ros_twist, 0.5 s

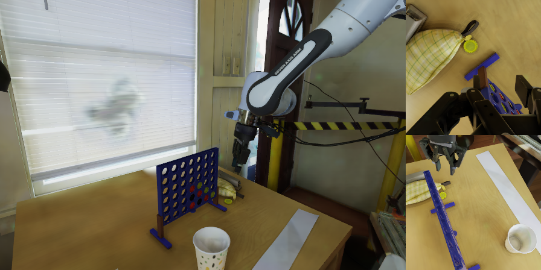R 573 -73 172, 16 8 -98, -51 86 -1, 47. Camera 363 636 479, 43 -87 -25, -89 -45 1

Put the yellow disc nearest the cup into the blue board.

twist: {linear: {x: 0.018, y: -0.035, z: -0.080}, angular: {x: 0.00, y: 0.00, z: 0.74}}
gripper: {position: 0.046}
